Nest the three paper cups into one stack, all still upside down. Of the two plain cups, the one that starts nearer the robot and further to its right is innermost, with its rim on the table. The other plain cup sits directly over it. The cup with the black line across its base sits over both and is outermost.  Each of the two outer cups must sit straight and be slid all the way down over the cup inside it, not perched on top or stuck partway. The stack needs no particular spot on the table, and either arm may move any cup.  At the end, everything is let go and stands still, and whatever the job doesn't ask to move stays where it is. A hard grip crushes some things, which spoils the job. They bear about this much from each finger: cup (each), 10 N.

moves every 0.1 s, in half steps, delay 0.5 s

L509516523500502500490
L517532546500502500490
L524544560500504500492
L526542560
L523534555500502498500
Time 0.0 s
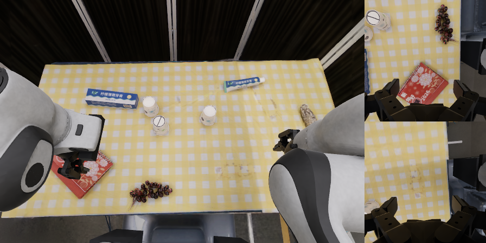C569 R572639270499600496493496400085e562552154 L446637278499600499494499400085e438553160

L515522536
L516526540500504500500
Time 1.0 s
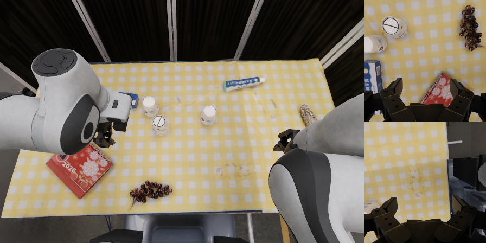C569 R572639270499600496493496400085e562552154 L455655301499600499489498401075e440545192

L517524546502504500500
L524542559
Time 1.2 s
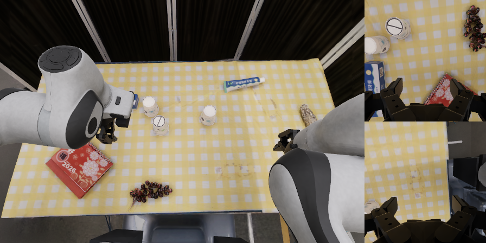C569 R572639270499600496493496400085e562552154 L456655303499600499489499401075e441545195

L518534541
L514524540500502500500
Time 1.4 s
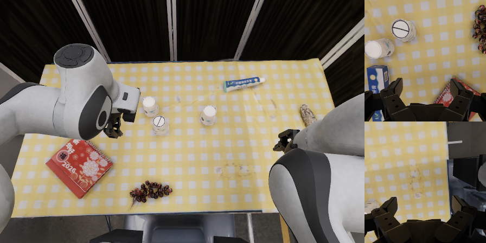C569 R572639270499600496493496400085e562552154 L459662310500600499487499401075e442545205

L517526546
L524542559500504500500
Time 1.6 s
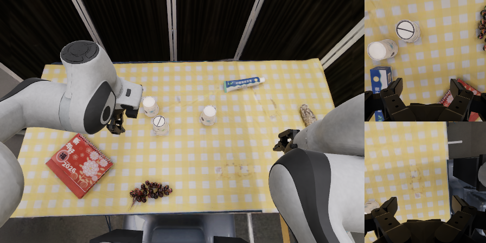C569 R572639270499600496493496400085e562552154 L459662313500600499487499401075e442545208

L516534542
L516524538500502502500
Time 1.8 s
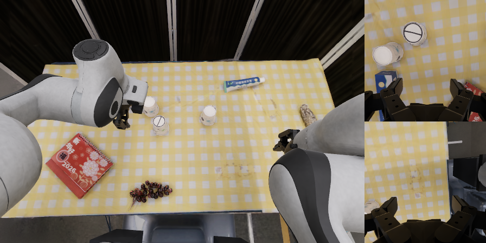C569 R572639270499600496493496400085e562552154 L462667319500600499485499401075e443547216

L517524544500504502500
L522538551
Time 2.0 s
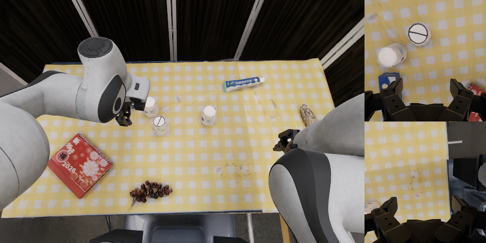C569 R572639270499600496493496400085e562552154 L463670323500600500484500401075e444549222

L517534544
L511518533
